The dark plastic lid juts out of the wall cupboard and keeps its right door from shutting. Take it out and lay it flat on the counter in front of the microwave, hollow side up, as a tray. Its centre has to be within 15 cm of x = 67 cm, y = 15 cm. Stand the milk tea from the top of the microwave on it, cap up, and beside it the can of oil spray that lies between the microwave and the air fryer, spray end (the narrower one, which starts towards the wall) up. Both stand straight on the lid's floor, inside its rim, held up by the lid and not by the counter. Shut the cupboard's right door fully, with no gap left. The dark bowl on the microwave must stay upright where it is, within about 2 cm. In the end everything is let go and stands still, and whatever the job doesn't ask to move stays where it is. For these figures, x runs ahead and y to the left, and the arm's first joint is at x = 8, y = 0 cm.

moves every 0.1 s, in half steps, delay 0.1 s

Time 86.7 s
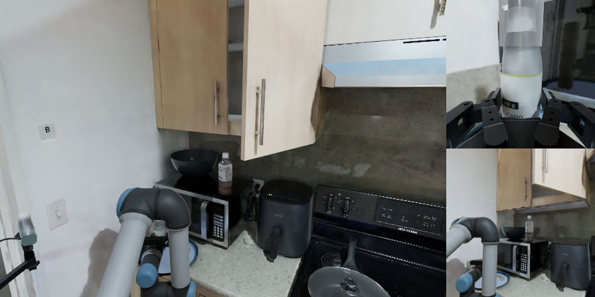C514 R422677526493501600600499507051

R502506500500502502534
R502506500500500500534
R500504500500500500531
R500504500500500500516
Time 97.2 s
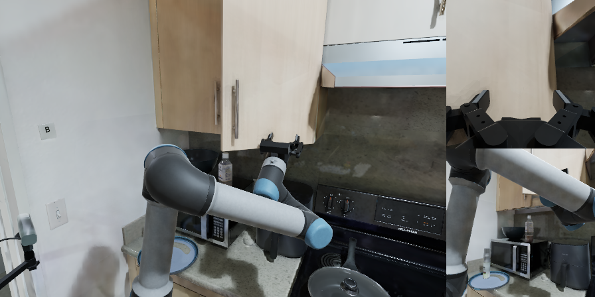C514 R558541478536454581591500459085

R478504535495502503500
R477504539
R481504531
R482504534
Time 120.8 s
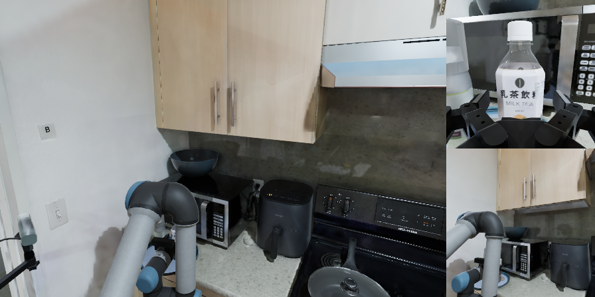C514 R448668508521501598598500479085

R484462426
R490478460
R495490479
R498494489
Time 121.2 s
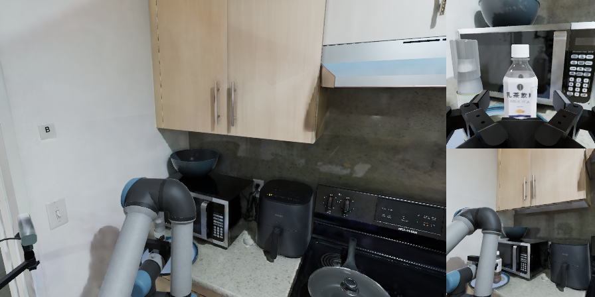C514 R445663497521501598598500479085

R499498496
hold
hold
hold
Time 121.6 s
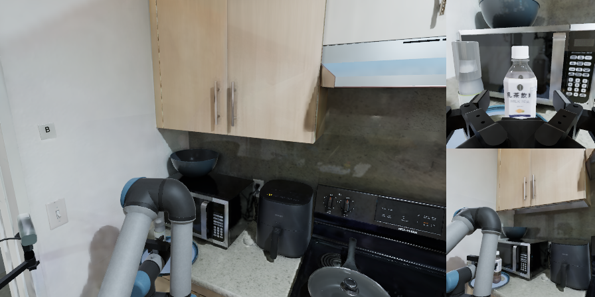C514 R445662496521500598598500479085

hold
hold
hold
hold
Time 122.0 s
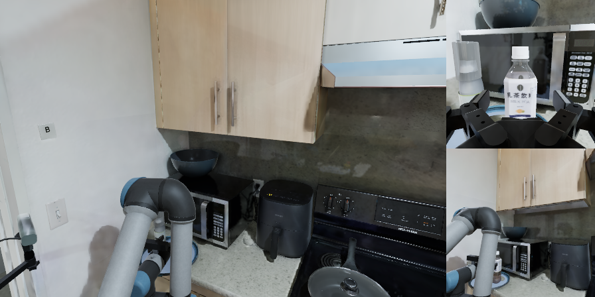C514 R445662496521500598598500479085

hold
hold
hold
hold
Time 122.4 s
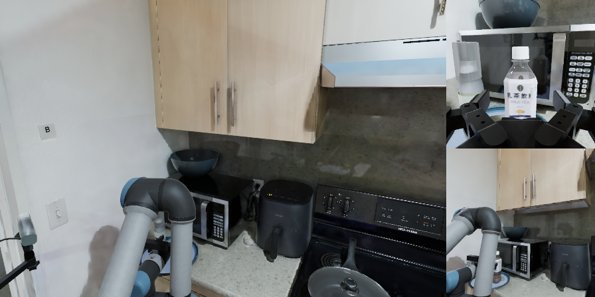C514 R445662496521500598598500479085

hold
hold
hold
hold
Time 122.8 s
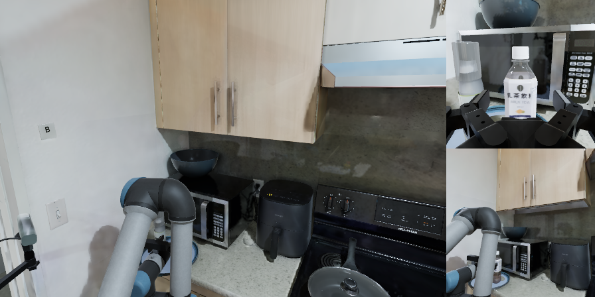C514 R445662496521500598598500479085

done
